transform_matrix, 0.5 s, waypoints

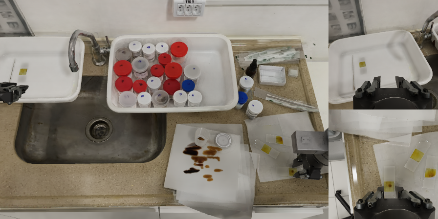R 321 -360 13, 0 0 -100, 100 -9 0, 24. L 538 397 124, 63 -13 -76, -22 -97 -1, 34. Camera 121 6 836, 43 -1 -90, -1 -100 0
right matrix: 0.087 0.996 -0.001 0.321 0.996 -0.087 -0.002 -0.360 -0.002 -0.001 -1.000 0.013; gripper: 0.024
left matrix: 0.741 -0.222 0.634 0.538 -0.178 -0.975 -0.135 0.397 0.648 -0.013 -0.762 0.124; gripper: 0.034

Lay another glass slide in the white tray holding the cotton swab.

right matrix: 0.076 0.997 0.003 0.323 0.997 -0.076 0.006 -0.351 0.007 0.003 -1.000 0.047; gripper: 0.016
left matrix: 0.735 -0.316 0.600 0.503 -0.248 -0.949 -0.197 0.353 0.631 -0.004 -0.776 0.130
